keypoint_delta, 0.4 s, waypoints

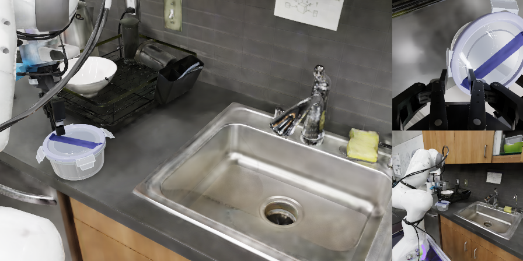R -344 615 905, 11 96 -27, 53 -28 -80, 36. Camera 818, 0 56 83, 100 0 0

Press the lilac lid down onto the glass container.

R514503493516498496506500505
